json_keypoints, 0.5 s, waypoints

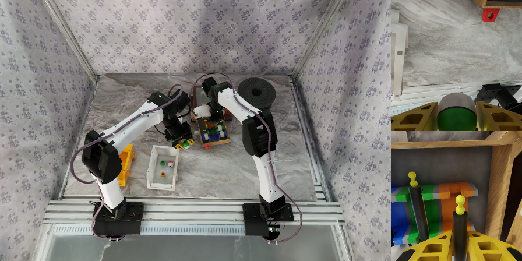R 419 -90 69, 10 7 -99, 98 17 11, 10. L 234 28 172, -22 -37 -90, 28 -91 31, 29. Camera -138 -15 952, 49 1 -87, 1 -100 0
{"right": {"points": [407.5, -98.3, 188.3, 404.4, -93.0, 67.5, 433.6, -87.8, 70.7]}, "left": {"points": [260.5, 73.2, 280.0, 241.1, 6.0, 179.5, 227.2, 50.5, 164.3]}}

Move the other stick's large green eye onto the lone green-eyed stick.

{"right": {"points": [412.1, -89.0, 181.0, 410.3, -84.7, 60.7, 429.9, -80.7, 62.2]}, "left": {"points": [261.0, 72.8, 280.0, 239.6, 10.7, 177.8, 228.7, 45.8, 166.0]}}
